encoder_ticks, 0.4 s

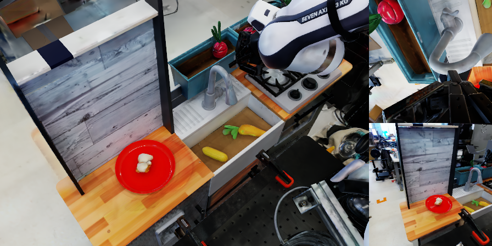R joints -74 45 45 -124 -14 174 -102, 600 -232 356, 49 21 -85, -85 33 -41, 0. Camera 154 282 1038, 45 -34 -83, -61 -80 0
1209,2560,2560,638,1891,4032,882,0

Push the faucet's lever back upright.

1097,2686,2604,694,1812,3998,695,0
